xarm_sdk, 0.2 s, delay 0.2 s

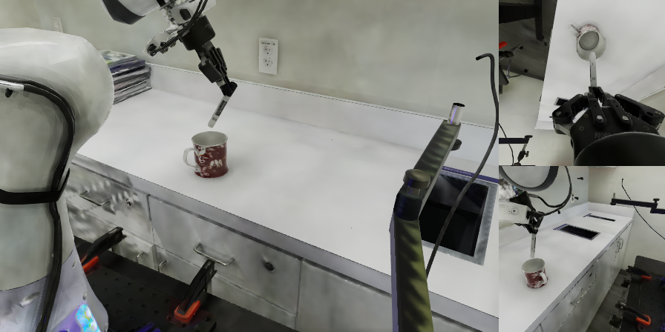R 588 60 227, 18 -42 -89, 94 34 3, 17. Camera -196 -388 498, 79 39 -47, 44 -90 0
arm.set_servo_cartesian([587.9, 59.9, 227.3, 178.3, 27.0, 108.9])
arm.set_gripper_position(165)

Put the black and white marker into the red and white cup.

arm.set_servo_cartesian([584.5, 74.0, 230.2, 180.3, 35.1, 108.1])
arm.set_gripper_position(0)
